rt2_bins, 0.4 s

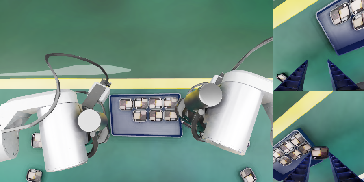R 292 -138 63, 0 0 -100, -53 -85 0, 44. L 272 137 56, 0 0 -100, -43 -90 0, 50. Camera 300 5 709, 11 1 -99, 0 -100 -1

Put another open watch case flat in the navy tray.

0 120 147 125 128 129 168 177 118 167 126 129 128 88 120
